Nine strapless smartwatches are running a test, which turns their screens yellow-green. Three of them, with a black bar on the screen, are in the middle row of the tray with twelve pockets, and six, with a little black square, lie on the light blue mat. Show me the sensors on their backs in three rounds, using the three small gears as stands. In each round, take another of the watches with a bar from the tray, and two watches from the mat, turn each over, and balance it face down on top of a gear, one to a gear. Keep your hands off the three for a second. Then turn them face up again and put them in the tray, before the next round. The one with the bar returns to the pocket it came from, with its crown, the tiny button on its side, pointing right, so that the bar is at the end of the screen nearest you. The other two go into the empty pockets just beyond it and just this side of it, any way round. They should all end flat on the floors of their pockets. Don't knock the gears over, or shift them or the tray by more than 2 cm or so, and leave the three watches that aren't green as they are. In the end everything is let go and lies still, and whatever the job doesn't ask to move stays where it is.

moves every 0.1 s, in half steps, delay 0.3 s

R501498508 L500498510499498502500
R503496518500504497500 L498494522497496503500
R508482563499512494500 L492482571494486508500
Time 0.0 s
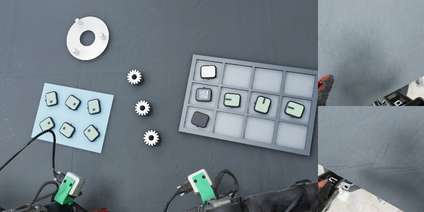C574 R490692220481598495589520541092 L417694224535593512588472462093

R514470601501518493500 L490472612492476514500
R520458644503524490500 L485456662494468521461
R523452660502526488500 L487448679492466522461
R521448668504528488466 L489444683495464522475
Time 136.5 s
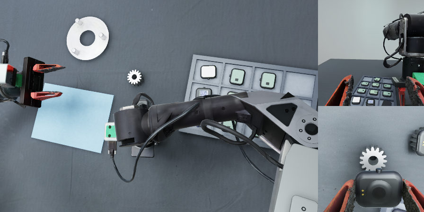C574 R454693265486599502505499600043 L416651294597474495495499400053

R493528497
R493512499
R493502499499498502516
R494500501499498502516
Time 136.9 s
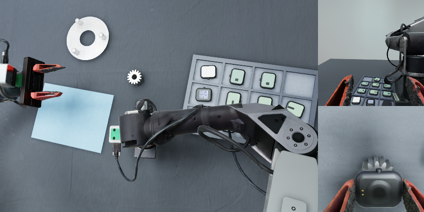C574 R453704264487599500506500600043 L416651294597474495495499400053

R498482499499498502512
R501464498
R517444504500506500500
R533436506500514500500
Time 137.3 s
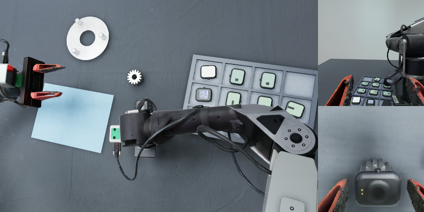C574 R452704264487599500505501600058 L416651294597474495495499400053

R583458515497538497500
R622482521494560495500
R659500525491578492500
R674504526489588494500
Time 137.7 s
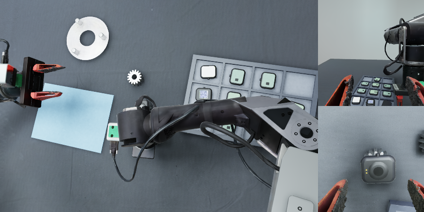C574 R457694265487599500518502598058 L416651294597474495495499400053

R681504527491592495500
R682502525492592494500
R681500524493592492500
R679500526493592492500
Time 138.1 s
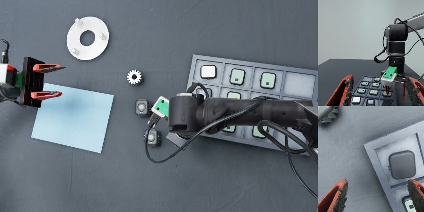C574 R488695269491600500570507571058 L416651294597474495495499400053

R674500526495588493500
R665502524498586493500
R643502520499576494500
R623500516501564496500
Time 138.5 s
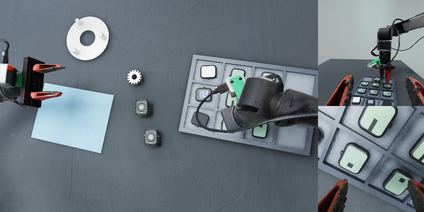C574 R520696274496600499599505515058 L416651294597474495495499400053

R580508513500548497500
R547516509500536497500
R509522508500522500500
R492524504499510502500
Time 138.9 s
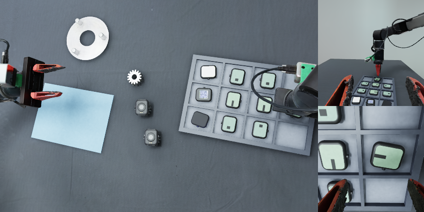C574 R544697278500600500595500469058 L416651294597474495495499400053

R485516503
R488510503
R492504504
R496502502
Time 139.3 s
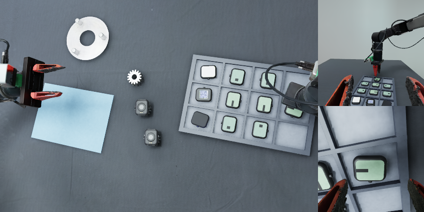C574 R545701278500600499591500459058 L416651294597474495495499400053

R496502502
hold
hold
hold
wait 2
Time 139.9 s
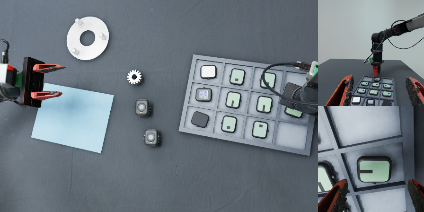C574 R544701279500600500591500459058 L416651294597474495495499400053

hold
R500510500
R498522499
R498532496500498500500
R498534496
R498524499
R498514499
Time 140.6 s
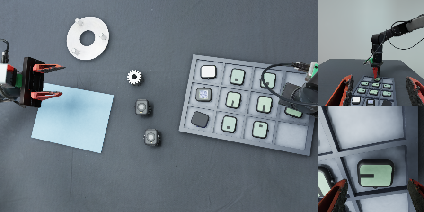C574 R544705279500600500591501459058 L416651294597474495495499400053

R499506502500498500486
R500502500500498500486
R500502500500500500492
R500504500
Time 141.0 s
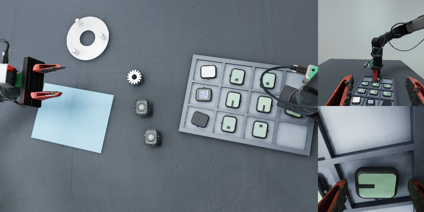C574 R544708279500600500592500460052 L416651294597474495495499400053

R500508500
R501510498
R500508497
R500504500
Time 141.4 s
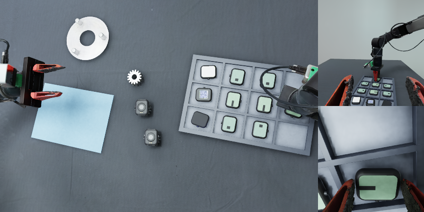C574 R544709279500600500591501460045 L416651294597474495495499400053

R500502500500498500485
R500502500500498500485
R498502499500500500487
R498502499500500500487
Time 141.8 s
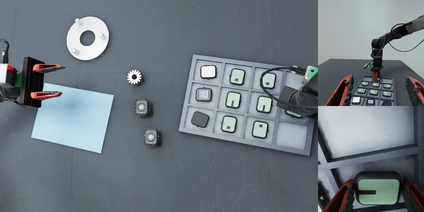C574 R544710279500600500592500460044 L416651294597474495495499400053

R498492499500498500487
R500484500
R494464501500500503490
R486448502501498506490
R454438509502496522490
R424438511503492538490
R395434516507490552490
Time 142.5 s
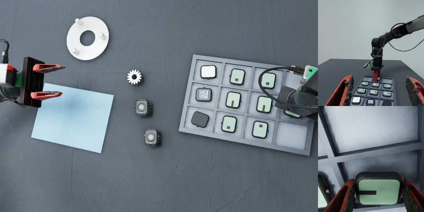C574 R542706279497600500592502461043 L416651294597474495495499400053

R378430518508488560490
R373430518510488562490
R371432520510490562490
R367432519511490560490 L507502498
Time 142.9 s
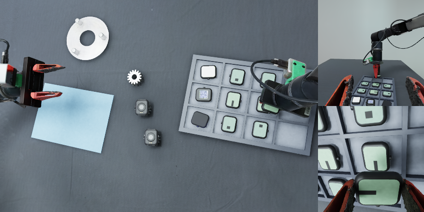C574 R522694281463593502588535469043 L416651294597474495495499400053

R366432521511490560490 L514502498
R365434518512490561490 L541506497
R364438516511492563490 L563510494
R366440513510494562490 L584510491
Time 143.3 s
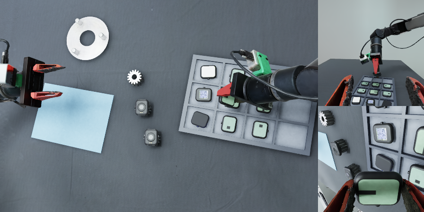C574 R495680285427568505566572481043 L417651294597475496495500400053

R365440515511494560490 L590512487
R378446512509496553490 L585514486
R387452510507496549490 L580516487
R415462507504496537490 L562516490
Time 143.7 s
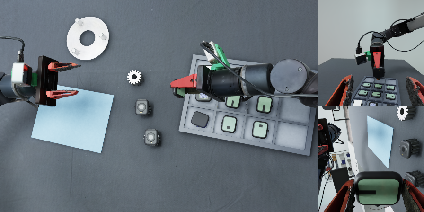C574 R470667289405530506529595495043 L429653294597475497497500400053

R435472504502498527490 L547514492
R463480501503498515490 L527510496
R481490498499498507490 L515506497
R494494498 L507504498
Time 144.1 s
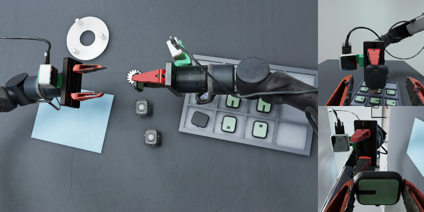C574 R453659292400503506503600501043 L440655293597474495495500400053

R500494500 L506504499
R500494500 L504504498
R500494500 L504504498
R500496500 L503504500
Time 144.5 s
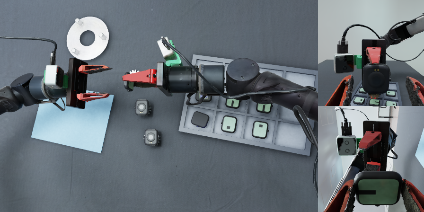C574 R450658292400501506501600501043 L442656292597474495495500400053

hold
hold
hold
hold
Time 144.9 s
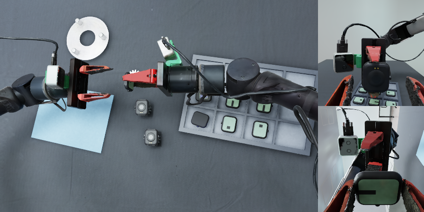C574 R450658291400500505500600501043 L442656292596474495495500400053

L514506501
L532514502500500497500
L547514499
L557512497500502497500
L542506495
L525502497
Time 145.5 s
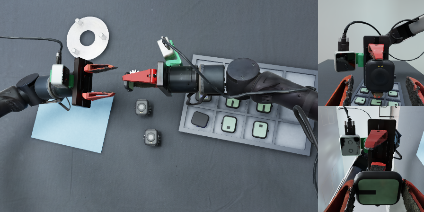C574 R450658291400500505500600501043 L446658293596473496496500400053

L510500498500500500470
L502500501500500500470
L500500500500500500482
L502500501500500500488
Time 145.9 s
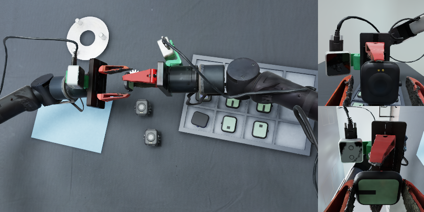C574 R450658291400500505500600501043 L452659293596473495495500400042

R501498498500500500516 L500500500500500500488
R501500498500500500516 L500498500500500500488
R511500499500500500512 L490500500
R521500499 L480500502
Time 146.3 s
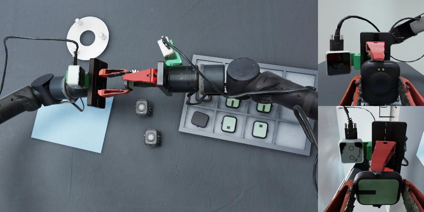C574 R450658292400500506500600500047 L452659292596473495495500400036

R541500500 L468504505501502506490
R561502500 L459508506501502511490
R590502500498504499495 L463518517505506532490
R608500497498504499495 L470524525507510549490
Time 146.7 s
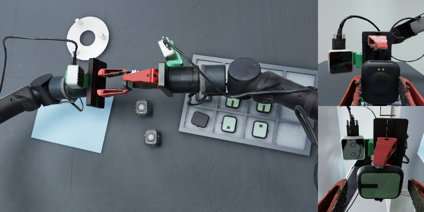C574 R453657290400499504499600501059 L450660292596474495494499400036

R615502497 L477520535517512559490
R615504500 L477522538519514566490
R594506501 L477522541520514567490
R574506503 L482520539523514564490
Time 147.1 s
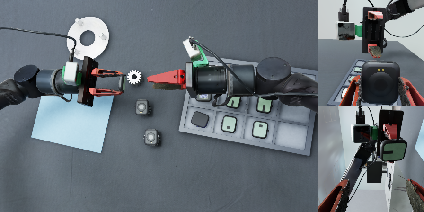C574 R469656289400498503498600501054 L445667294599504486486498401036

R546504501 L490520535524514566490
R524504502 L492520532524514566490
R513504500 L494520533523514564490
R509504502 L494520533523512564490
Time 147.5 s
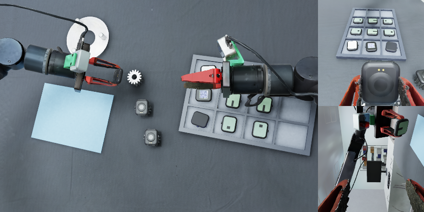C574 R483657288400499504499600501054 L439676301583553481478500402036

R507504501 L497520529521508560490
R507504501 L501518524517506555490
R506504502 L506522518513506541490
R504504501 L513526513509504530490
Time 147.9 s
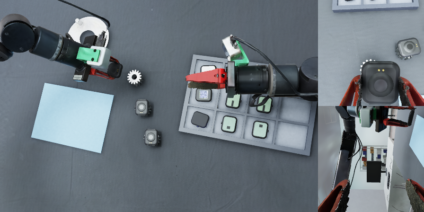C574 R484657288400499505499600501054 L435683307548586487472501404036

L512526504503502518490
L511526499502502510490
L507518498
L501510498
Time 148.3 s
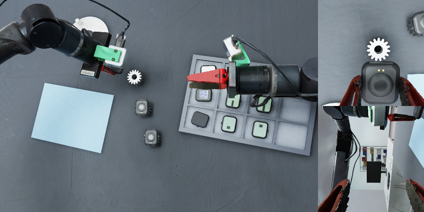C574 R484657288400499505499600500054 L435687310527596492470500405036

hold
hold
hold
hold
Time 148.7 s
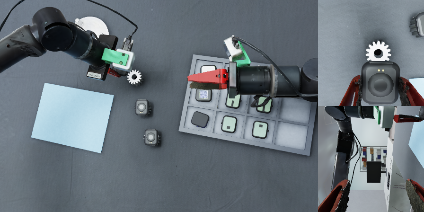C574 R485657288400499505499600500054 L436690309525596492469500405036

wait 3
L506512499
L511526496
L522548489
L527566483
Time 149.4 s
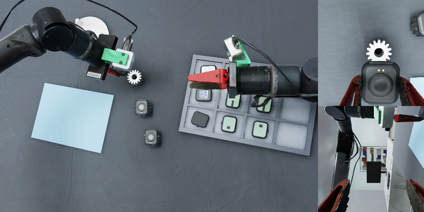C574 R485657288400499505499600500054 L436690310525597493470501405036

L525562484
L521552486
L513530493
L509516495
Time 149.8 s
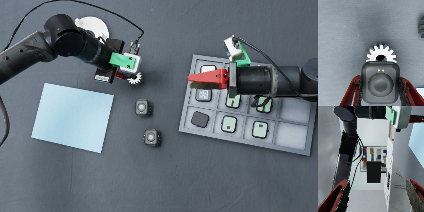C574 R485657288400499505499600500054 L439700308524597492470500405036

L507506498498502499518
L504500501501502498518
L499476502501500498513
L492454501
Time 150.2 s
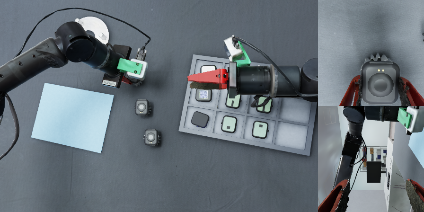C574 R485657288400499505499600500054 L440704308524597492469499405040

L482428501
L478416495502496501500
L491436460502490504505
L505462430502488507505
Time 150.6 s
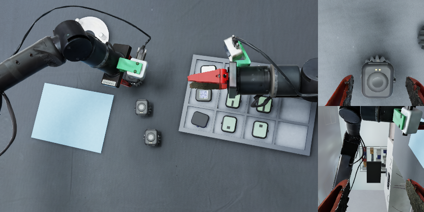C574 R485657288400499505499600500054 L440698307525596492469500405053

L516482403501490508500
L521488394501488508500
L521492397502488507500
L520494401501490506500
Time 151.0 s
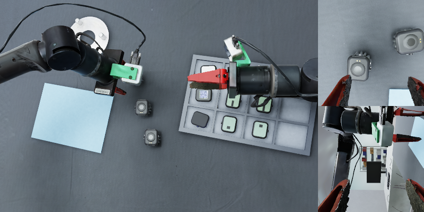C574 R485657288400499505499600500054 L442688295521598495480499402058

L518494414501492506500
L517496424502492504500
L518506440500496503500
L518516448499498502500
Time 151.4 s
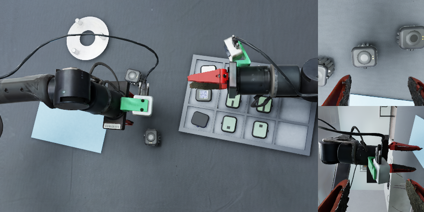C574 R485657288400499505499600500054 L445686277516599498491499400058

L513520464
L513522472
L505516484
L504510488
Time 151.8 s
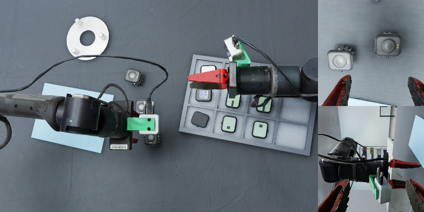C574 R485657288400499505499600500054 L448688268514599499496500400058

L502504494
L502502494
L501502496
L501502496
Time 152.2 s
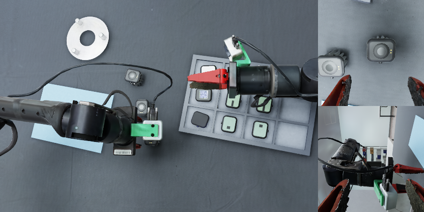C574 R485657288400499505499600500054 L449690266514599499495500400058

L501500496
hold
hold
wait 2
L506514499
